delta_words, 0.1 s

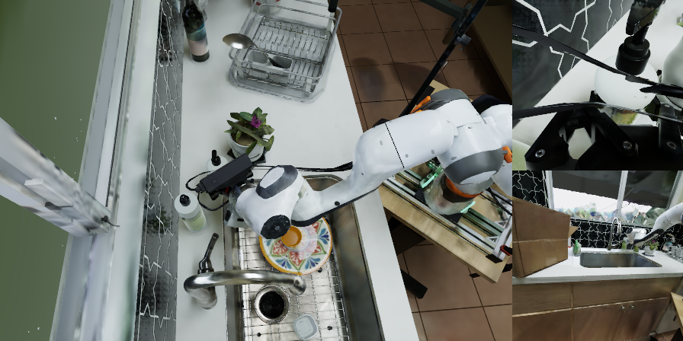R -113 904 450, -47 55 69, 83 -1 56, 65. Camera 1219, 0 89 45, 100 0 0

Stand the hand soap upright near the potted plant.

R left 3 up 16 away 15 tipaway 1 cw 1 tipleft 1 close 19
